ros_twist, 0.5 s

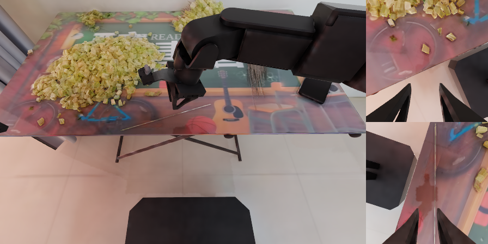R 481 48 90, -11 33 -94, 95 32 1, 25. L 419 496 87, 34 -16 -93, -41 -91 0, 40. Base. Camera 220 25 441, 50 0 -87, -1 -100 -1

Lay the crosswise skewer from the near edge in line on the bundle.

right_twist: {linear: {x: 0.000, y: 0.000, z: 0.000}, angular: {x: 0.00, y: 0.00, z: 0.00}}
right_gripper: {position: 0.025}
left_twist: {linear: {x: 0.000, y: 0.000, z: 0.000}, angular: {x: 0.00, y: 0.00, z: 0.00}}
left_gripper: {position: 0.040}
cmd_vel: {linear: {x: 0.048, y: -0.010}, angular: {z: 0.003}}
